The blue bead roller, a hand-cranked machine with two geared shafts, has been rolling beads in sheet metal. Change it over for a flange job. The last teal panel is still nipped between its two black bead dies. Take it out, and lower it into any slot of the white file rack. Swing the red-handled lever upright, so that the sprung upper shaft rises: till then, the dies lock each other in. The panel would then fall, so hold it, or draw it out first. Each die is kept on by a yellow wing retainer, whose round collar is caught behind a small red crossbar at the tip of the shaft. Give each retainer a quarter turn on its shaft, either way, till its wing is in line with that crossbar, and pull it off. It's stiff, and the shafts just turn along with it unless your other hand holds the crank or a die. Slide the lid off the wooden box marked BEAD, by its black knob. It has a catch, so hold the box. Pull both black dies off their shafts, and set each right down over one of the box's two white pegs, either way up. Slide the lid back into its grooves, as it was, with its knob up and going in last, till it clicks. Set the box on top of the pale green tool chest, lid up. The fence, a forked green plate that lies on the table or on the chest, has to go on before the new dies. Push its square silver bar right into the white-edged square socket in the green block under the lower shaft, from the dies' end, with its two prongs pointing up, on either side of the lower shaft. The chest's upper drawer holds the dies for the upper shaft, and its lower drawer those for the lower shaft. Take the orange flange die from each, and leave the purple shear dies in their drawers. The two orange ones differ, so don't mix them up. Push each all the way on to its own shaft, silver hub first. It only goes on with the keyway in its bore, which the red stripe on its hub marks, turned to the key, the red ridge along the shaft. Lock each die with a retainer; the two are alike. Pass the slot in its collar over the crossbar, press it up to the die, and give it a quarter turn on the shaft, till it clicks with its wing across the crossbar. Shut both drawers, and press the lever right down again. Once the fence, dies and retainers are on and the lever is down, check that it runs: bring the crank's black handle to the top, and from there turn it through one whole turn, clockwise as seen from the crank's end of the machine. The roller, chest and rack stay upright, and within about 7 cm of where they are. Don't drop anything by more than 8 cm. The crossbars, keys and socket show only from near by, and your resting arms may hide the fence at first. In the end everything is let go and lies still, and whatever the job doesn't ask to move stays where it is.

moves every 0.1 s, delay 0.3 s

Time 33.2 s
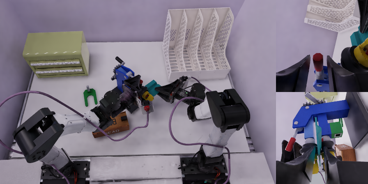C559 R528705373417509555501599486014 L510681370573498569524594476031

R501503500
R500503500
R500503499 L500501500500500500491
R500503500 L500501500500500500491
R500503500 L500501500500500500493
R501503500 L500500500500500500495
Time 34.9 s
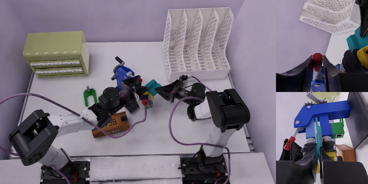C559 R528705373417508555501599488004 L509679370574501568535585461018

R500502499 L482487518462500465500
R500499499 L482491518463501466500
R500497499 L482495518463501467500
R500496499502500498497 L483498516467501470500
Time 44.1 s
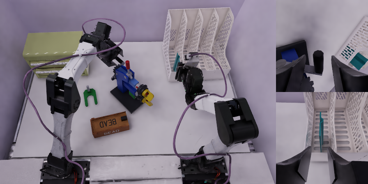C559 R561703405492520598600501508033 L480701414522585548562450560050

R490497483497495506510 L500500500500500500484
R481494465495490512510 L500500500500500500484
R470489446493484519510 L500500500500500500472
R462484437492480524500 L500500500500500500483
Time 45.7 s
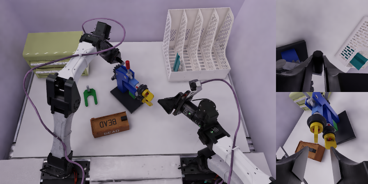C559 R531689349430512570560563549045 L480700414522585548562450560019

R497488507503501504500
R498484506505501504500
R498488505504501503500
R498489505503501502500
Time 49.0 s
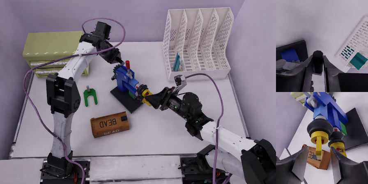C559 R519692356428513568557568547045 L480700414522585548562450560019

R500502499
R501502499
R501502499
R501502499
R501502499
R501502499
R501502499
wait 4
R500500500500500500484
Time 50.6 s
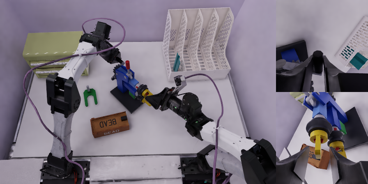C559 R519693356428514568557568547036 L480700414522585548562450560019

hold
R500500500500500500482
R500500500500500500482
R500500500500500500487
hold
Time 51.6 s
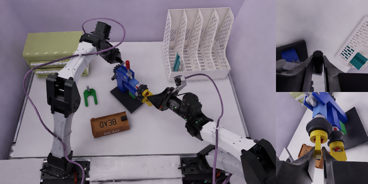C559 R519693356428514568557568547012 L480700414522585548562450560019

R500501500500500500492
R500500500500500500492
R500501500502500497492
R500500500505500494492
R500501500511499487492
R500500501516499482492
R501500501520498477492
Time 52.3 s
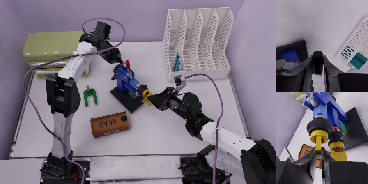C559 R519693356428513568557567548009 L480700414522585548562450560019

R501500501523498473492
R501501501525498471492
R501501501526498470492 L499498499
R501501501526498469492 L499498499
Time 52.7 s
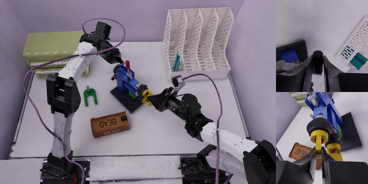C559 R519693356429513569565552556009 L480701415522585548562450560019

R501501501526498469492 L499498500
R501502501525498468492 L499498500
R501502502525498468492 L499498500
R502502502525498468492 L499498500
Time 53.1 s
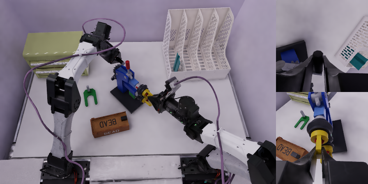C559 R519693356431514572573520566009 L480701415522585548562450560019

R502502502525498469492 L499498500
R502502502525498469492 L499498500
R501502502525499470492 L500498500
R501502502525499470492 L500498500
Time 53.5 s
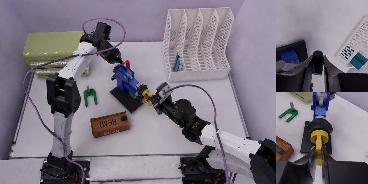C559 R519693356433514573571484568009 L480701415522585548562450560019

R501502502525499471492 L500498500
R502502502523499474492 L500498500
R502501502521499476492
R501501502516500483492
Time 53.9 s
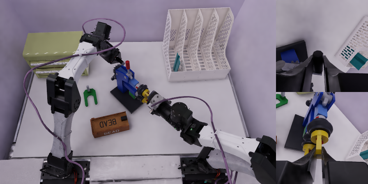C559 R518693356435514575560449562009 L480701415522585548562450560019

R501501501510500488492
R503501499506501494492
R505500497502501497492
R508500494
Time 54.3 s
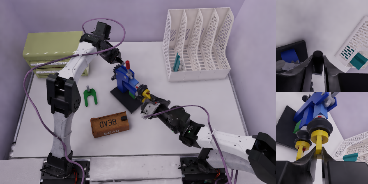C559 R519693356436513576546427551009 L480701415522585548562450560019

R511500491
R512500490
R511500491499502500492
R508501494
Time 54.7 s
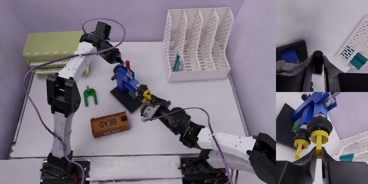C559 R520693355436513576543424549009 L480701415522585548562450560019

R505502496
R502505498
R501504498
R500503498
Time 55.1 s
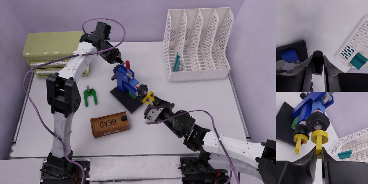C559 R523692352437511577544424547009 L480701415522585548562450560019

R499502498
R499501499
hold
hold
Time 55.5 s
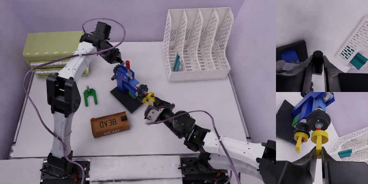C559 R523692352437512577543424548009 L480701415522585548562450560019

hold
hold
hold
hold
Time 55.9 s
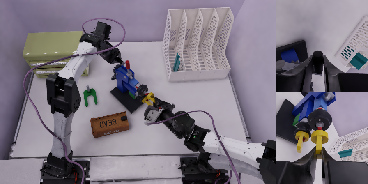C559 R523693352438513577543424548009 L480701415522585548562450560019

hold
R508499496498501500492
R516501491496502500492
R529507494487508499492
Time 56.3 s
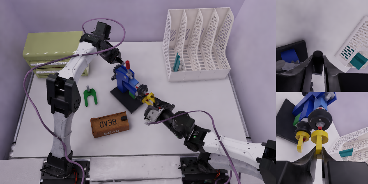C559 R523693352438514577543424549009 L480701415522585548562450560019

R539515500478514497492
R543528508467520494492
R545535512460524494492
R541540509457525495492
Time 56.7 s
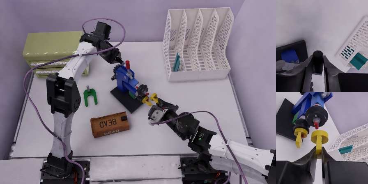C559 R528691350439515578547427550009 L480701415522585548562450560019

R537543504455525497492
R533542499454524499492
R532538497455525502492
R532534496456526503492
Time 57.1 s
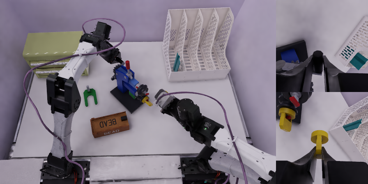C559 R540696355460542581559444558009 L480701415522585548562450560019

R531534494457526503492
R531533492458527504492
R531532491459528504492
R531531490460528504492
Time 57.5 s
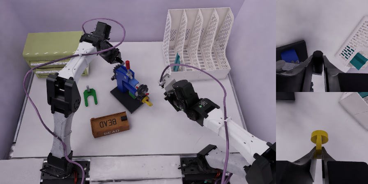C559 R549704359480573566575468558009 L480701415522585548562450560019

R530530490461528504492
R524531486464523503492
R519532483467518502492
R510531479473511500492
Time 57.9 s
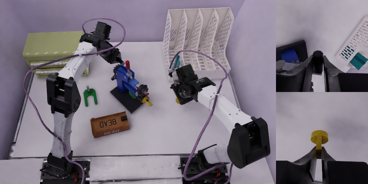C559 R559713361494592539591489540009 L480701415522585548562450560019

R506530478477506500492
R503524480482503499492
R503519483485501500492
R503515485486501499492
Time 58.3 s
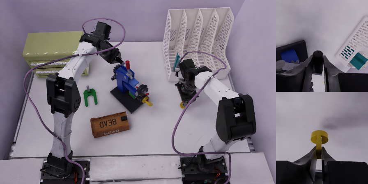C559 R565723360500599513597497525009 L480701415522585548562450560019

R503513486487501500492
R504511486488501500492
R504509486489501500492
R503505488491501500492
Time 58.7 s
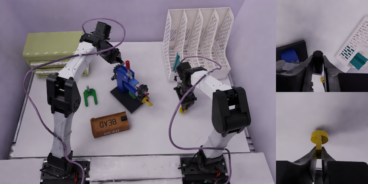C559 R565729357501600502597498524009 L480701415522585548562450560019

R503503489492501500492
R504503488492501500492
R504503488493501500492
R504503488493501500492
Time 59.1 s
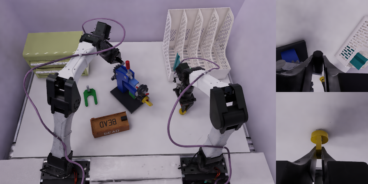C559 R565731357502600498597498524009 L480701415522585548562450560019

R503503488493501501492
R503503489493501501492
R503503490494500500492
R503503490495500500492
R502503491496499499492
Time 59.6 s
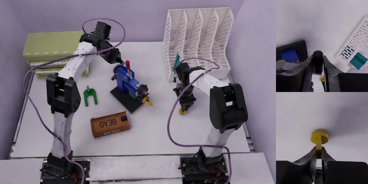C559 R565731357502600497597499523009 L480701415522585548562450560019

R502502492497499499492
R501502494
R501502496
R501502497
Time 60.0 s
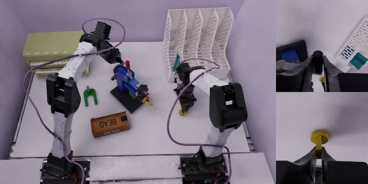C559 R565731356501600494598500522009 L480701415522585548562450560019

R501502497
R501502497499499500514
R501502497499499500514
R501502497499499500513
R499498504
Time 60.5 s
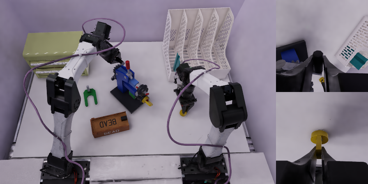C559 R565731355501600493598500522009 L480701415522585548562450560019

R498496509504500501500
R498496509504500501500
R498496509504500501500
R498496509504500501514
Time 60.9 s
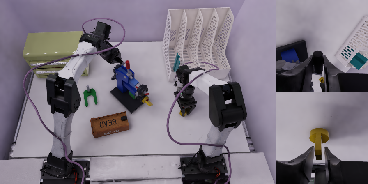C559 R566733352502599489597500523021 L480701415522585548562450560019

R498495509504500501514
R498489509507500502510
R498484509509500502500
R496474509515498503500
R494466511520497503500
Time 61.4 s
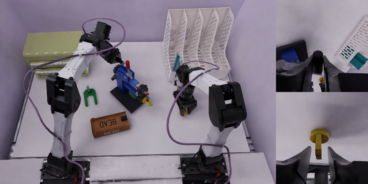C559 R566732353502599490597500523034 L480701414522585548562450560019

R489468506527490501507
R484476499530484498507
R478486493532476495509
R476489497535473493505
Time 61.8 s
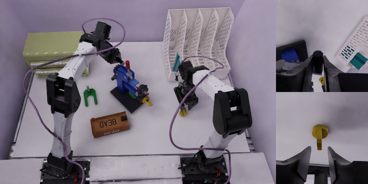C559 R565724356499600504597500524035 L480701414522585548562450560019

R474489501539474493500
R472487504541475494500
R466483504543476496500
R462480505545477497500
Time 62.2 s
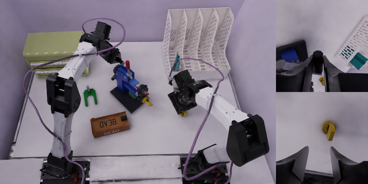C559 R558719351496595532589489545045 L480701414522585548562450560019

R458477504545479499500
R457475503546480501500
R455471502545482505500
R453468500545483510500
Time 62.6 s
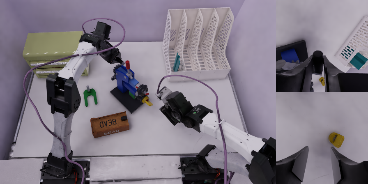C559 R548717346483578561570466562045 L480701414522585548562450560019

R455467505539486512500
R457468511533489514500
R467471520524496513500
R474478523516499512500
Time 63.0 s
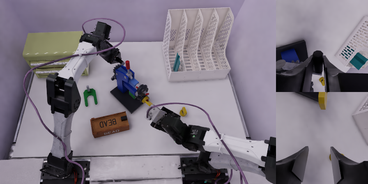C559 R535715342463551577552443563045 L480701414522585548562450560019

R484481518511501510500
R491484512508501509500
R494486506505500508500
R496490503504500507500
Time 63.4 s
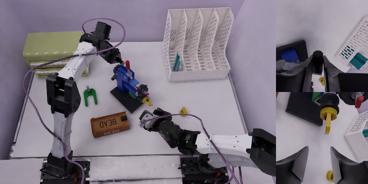C559 R525712346454534582550434556045 L480701414522585548562450560019

R498494502502501506500
R498495501502501505500
R499497501502501504500
R500499501501501503500
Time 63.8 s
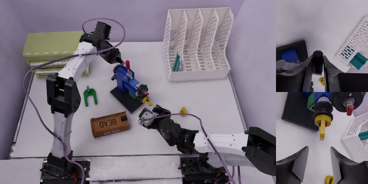C559 R524709348452529583552433553045 L480701414522585548562450560019

hold
hold
hold
hold
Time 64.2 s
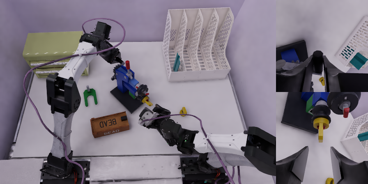C559 R523708348451526583555435552045 L480701414522585548562450560019

hold
hold
R498503504
R496504509
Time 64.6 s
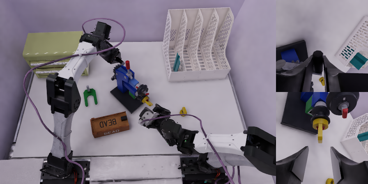C559 R523707348451525584555435552045 L480701414522585548562450560019

R493505515500500499500
R489501519
R484495519502498502500
R481490519503497504500
